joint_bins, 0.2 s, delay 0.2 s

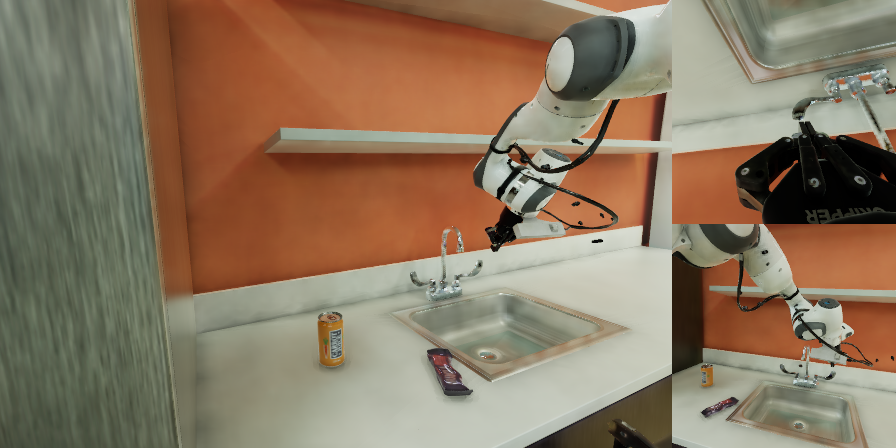R joints -19 35 -9 -98 53 163 -64, 704 -373 167, 60 -12 -79, 18 98 0, 0. Camera -54 463 398, 92 -36 -14, -37 -93 -3

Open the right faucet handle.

130 140 128 142 128 133 135 0
